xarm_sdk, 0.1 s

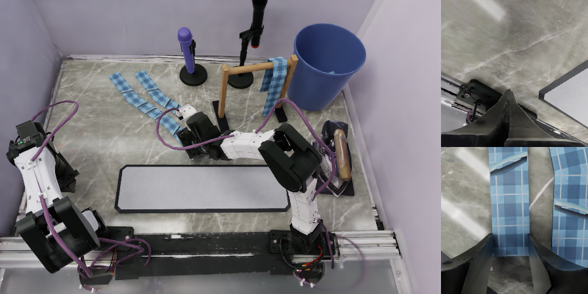R 329 49 19, 55 48 -69, 66 -75 0, 44. L 125 389 92, 11 11 -99, 69 -72 0, 0. Camera -217 -6 980, 49 -4 -87, 1 -100 6
right.set_servo_cartesian([329.0, 49.2, 18.6, 179.8, -46.4, 41.4])
right.set_gripper_position(424)
left.set_servo_cartesian([125.5, 389.3, 92.1, -179.9, -9.2, 43.8])
left.set_gripper_position(0)

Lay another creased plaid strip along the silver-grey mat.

right.set_servo_cartesian([321.8, 52.3, 54.1, 182.2, -48.7, 43.0])
right.set_gripper_position(268)
left.set_servo_cartesian([125.3, 389.2, 92.1, -179.9, -9.1, 43.7])
